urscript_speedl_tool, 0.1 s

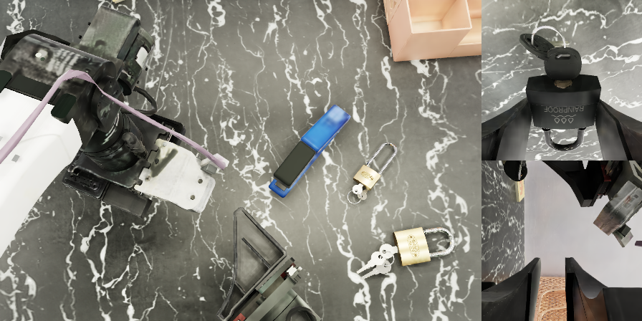R 1 612 74, -70 2 71, -3 -100 0, 23. L -147 645 153, 14 98 -11, -38 -5 -92, 55. Camera 750, 1 97 24, 100 -1 0

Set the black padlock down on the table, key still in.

speedl(in_tool([0.009, -0.001, -0.002, 0.00, 0.00, 0.00]), a=5) # right
rq_move(191) # right
speedl(in_tool([-0.087, 0.035, 0.066, 0.12, -0.39, 0.04]), a=5) # left
rq_move(215) # left
